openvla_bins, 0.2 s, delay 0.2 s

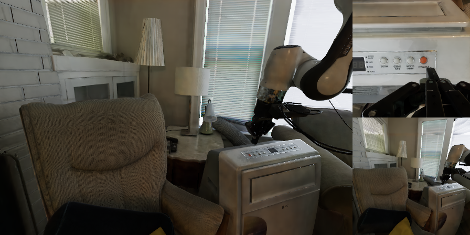R 308 91 676, -9 90 43, -94 6 -33, 0. Camera 584, 5 -96 -27

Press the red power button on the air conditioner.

127 132 130 128 128 128 0
